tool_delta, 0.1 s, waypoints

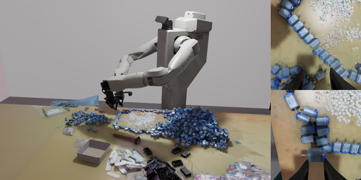R -122 796 1836, 8 100 -2, -12 -1 -99, 23. L -166 763 1685, 22 96 18, 63 0 -77, 39. Camera 871, 0 34 94, 100 0 0

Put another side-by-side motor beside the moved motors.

R491497504500503512491 L500502503500500499501
